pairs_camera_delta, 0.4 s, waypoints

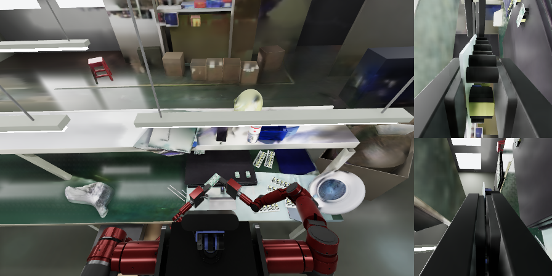R 100 289 1194, -72 -50 48, 4 67 75, 1. L 9 330 1170, 71 -53 47, 2 68 73, 15. Camera 1258, -2 -68 -73

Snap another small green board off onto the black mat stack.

R: position x=+1 y=-4 z=-3 rotation rx=+9.8 ry=+6.6 rz=-6.4 grip=-1 | L: position x=+0 y=+0 z=+0 grip=-15
